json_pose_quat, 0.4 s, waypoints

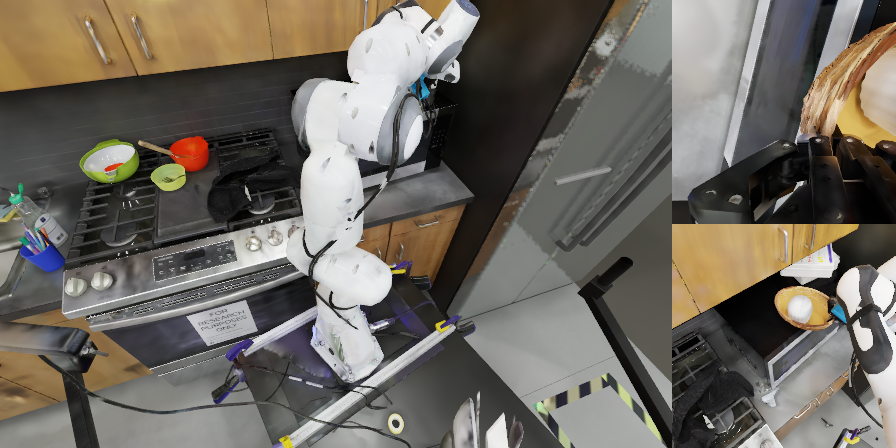R 470 362 528, -5 42 -90, -10 90 43, 5. Camera -222 -354 1039, 36 57 -74, 85 -53 0
{"arm": {"position": [0.470, 0.362, 0.528], "rotation": [0.014, 0.055, -0.974, -0.218], "gripper": 0.005}}

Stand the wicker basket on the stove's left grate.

{"arm": {"position": [0.434, 0.341, 0.576], "rotation": [0.012, 0.055, -0.975, -0.215], "gripper": 0.000}}
